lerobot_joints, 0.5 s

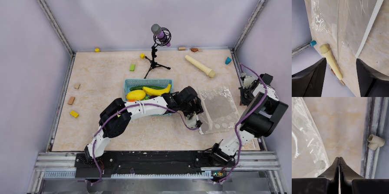R joints -35 100 64 -31 -9 -33, 306 -510 38, 39 -7 -92, -2 -100 7, 0. L joints -64 123 97 -18 9 99, 269 -223 116, 16 -71 -69, -17 67 -72, 51. Camera -159 13 964, 48 3 -87, 0 -100 -3
{"right_j1.pos": -35.5, "right_j2.pos": 100.4, "right_j3.pos": 63.9, "right_j4.pos": -31.0, "right_j5.pos": -9.4, "right_j6.pos": -33.2, "right_grip.pos": 0, "left_j1.pos": -64.2, "left_j2.pos": 122.7, "left_j3.pos": 96.7, "left_j4.pos": -18.0, "left_j5.pos": 9.4, "left_j6.pos": 98.5, "left_grip.pos": 59}

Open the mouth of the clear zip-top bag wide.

{"right_j1.pos": -35.2, "right_j2.pos": 102.6, "right_j3.pos": 62.6, "right_j4.pos": -25.8, "right_j5.pos": -9.4, "right_j6.pos": -35.2, "right_grip.pos": 0, "left_j1.pos": -64.1, "left_j2.pos": 124.5, "left_j3.pos": 93.6, "left_j4.pos": -18.1, "left_j5.pos": 9.8, "left_j6.pos": 101.2, "left_grip.pos": 58}
